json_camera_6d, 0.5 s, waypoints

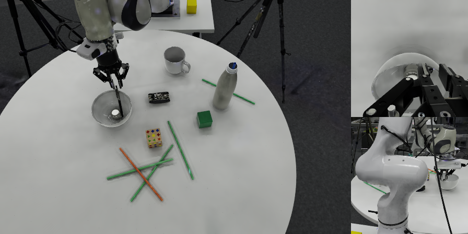R -228 -122 874, 5 67 74, 98 -16 8, 23. Camera 828, -1 -45 -89
{"arm": {"position": [-0.228, -0.122, 0.874], "rotation": [-0.174, -0.728, 0.663, 0.983, -0.165, 0.077], "gripper": 0.023}}

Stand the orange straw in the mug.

{"arm": {"position": [-0.228, -0.156, 0.808], "rotation": [-0.174, -0.729, 0.662, 0.983, -0.165, 0.077], "gripper": 0.022}}
